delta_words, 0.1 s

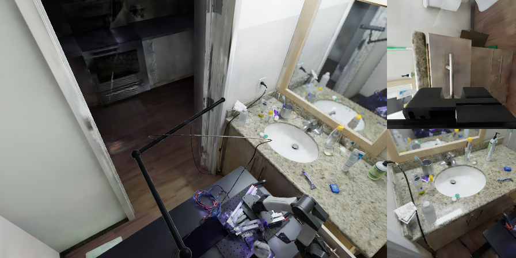R 709 1271 381, 87 42 27, -37 90 -22, 7. Camera 1185, 0 72 70, 100 0 0

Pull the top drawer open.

R left 16 down 1 near 12 tipnear 2 cw 2 tipleft 2 close 7
